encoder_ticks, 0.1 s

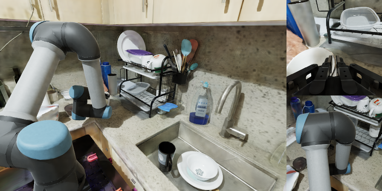R joints -139 -42 123 -233 -106 14, 435 462 255, 82 34 -45, 34 -94 -8, 8. Camera -14 -401 700, 62 66 -42, 73 -68 3
466,1569,3451,-605,838,2206,8

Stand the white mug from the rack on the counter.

466,1569,3451,-605,838,2206,3
